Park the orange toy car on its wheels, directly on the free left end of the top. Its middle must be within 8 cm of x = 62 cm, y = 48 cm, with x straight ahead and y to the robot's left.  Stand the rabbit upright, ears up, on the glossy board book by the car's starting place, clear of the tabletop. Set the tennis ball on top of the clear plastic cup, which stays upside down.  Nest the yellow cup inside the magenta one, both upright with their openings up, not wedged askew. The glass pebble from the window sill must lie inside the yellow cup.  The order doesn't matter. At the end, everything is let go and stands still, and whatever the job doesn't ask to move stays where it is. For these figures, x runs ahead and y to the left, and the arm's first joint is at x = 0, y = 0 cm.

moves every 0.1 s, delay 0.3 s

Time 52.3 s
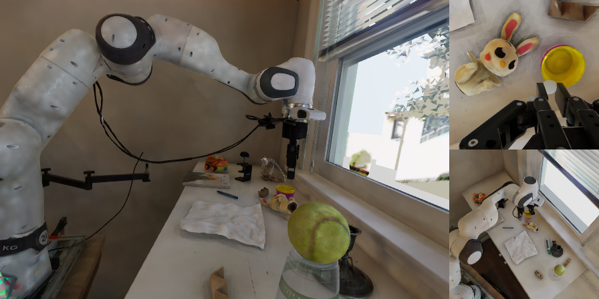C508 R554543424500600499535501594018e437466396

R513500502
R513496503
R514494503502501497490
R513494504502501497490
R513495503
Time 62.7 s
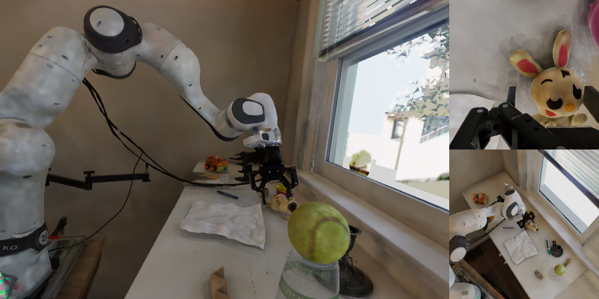C508 R545560406518590461598483507076e424460404

R502500501
R501499501
R501498501
R501498501
R501498501
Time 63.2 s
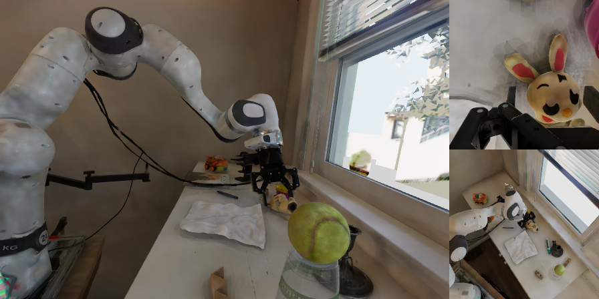C508 R546561406518591463598483507076e424460404

hold
hold
hold
hold
hold
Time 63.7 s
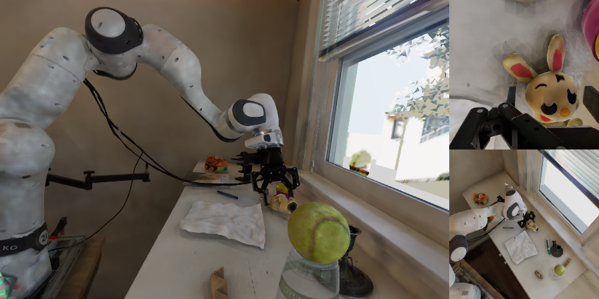C508 R546561406519591463598483508076e424460404

R499500499500500500460
R499500499500500500460
R499500499500500500460
R499500499500500500460
R499500499500500500460
R499501499500500500460
R499501499500500500460
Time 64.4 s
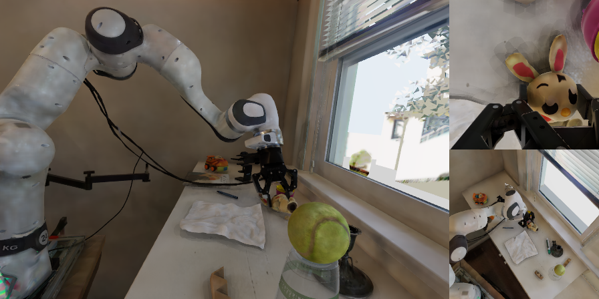C508 R547561406519591463598483508049e424460404

R499501499500500500460
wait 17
R492490499501500500490
R485480499503500501490
R477469500511499502490
R472457503518498503490
R470452505524498504490
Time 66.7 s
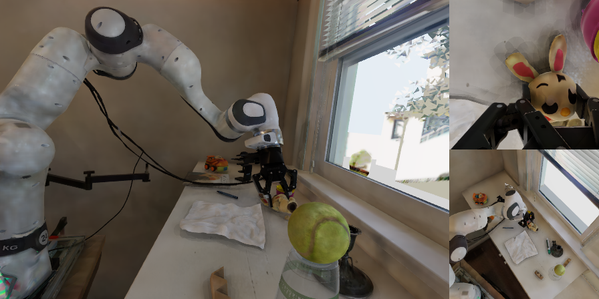C508 R546560406518591463598483507049e423458402

R469452507528498505490
R470458509529497506490
R471465512528497506490
R471470518528497506490
R471474524527497506490
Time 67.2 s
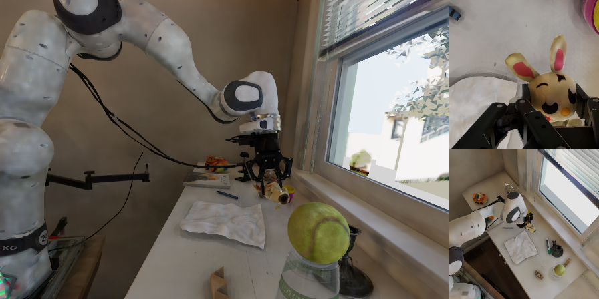C508 R538549405515598488599486504049e416450390

R469475530527497507490
R468476533527497507490
R467477538527496506490
R466478540527496506490
R465479543526496506490
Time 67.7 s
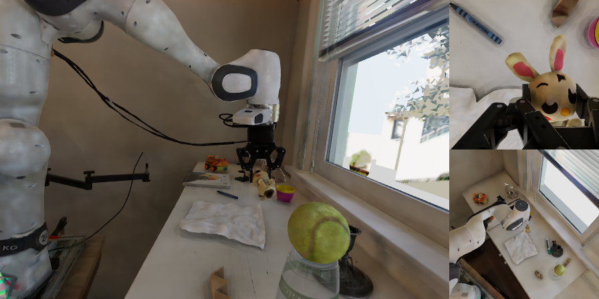C508 R528543411507597522600492502049e409446379

R465480544525497506490
R471482537520497505490
R472483537520497504490
R471483539520497505490
R474483536518497504490
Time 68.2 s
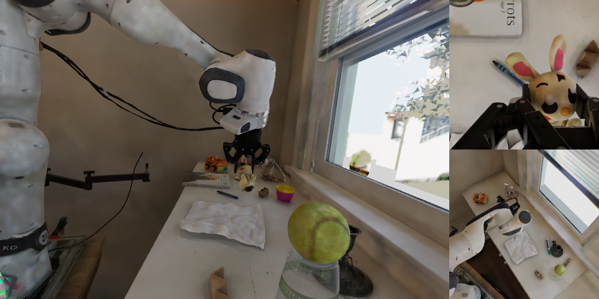C508 R517540425500587550600498503049e405444373

R473483538520497505490
R472483541522497505490
R478484535519497504490
R477484536517497504490
R475483540517497504490
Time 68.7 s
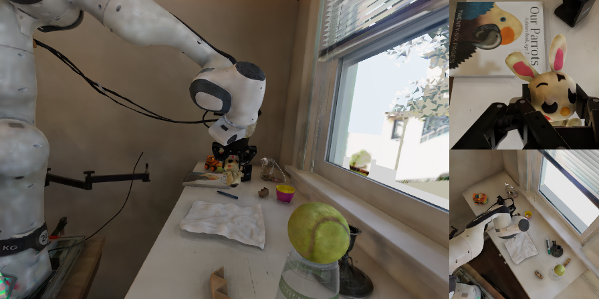C508 R507540437494573568600503505049e403443372

R473483544519497504490
R471484546521497504490
R470485546523497505490
R477485537519497504490
R481487534520497504490
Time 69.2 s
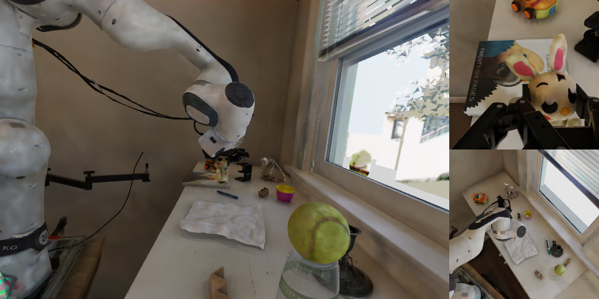C508 R498540450490557582599508507049e403443372

R485488533520497504490
R490490528518497504490
R492493526519497504490
R494493524520497504490
R497493520518497504490
